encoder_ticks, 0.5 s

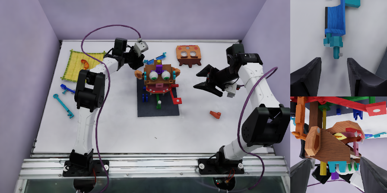R joints -2 91 84 -72 -28 109, 333 -203 203, 17 47 -87, -95 32 -2, 60. L joints -16 135 105 -7 35 30, 561 55 61, 46 -73 -50, -87 -48 -8, 34. Camera -164 54 954, 49 -2 -87, -2 -100 1
2024,3083,3006,1232,1724,3289,60,1862,3586,3239,1973,2450,2388,34

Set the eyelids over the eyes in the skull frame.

2024,3083,3006,1232,1724,3289,61,1848,3622,3277,1988,2439,2376,34
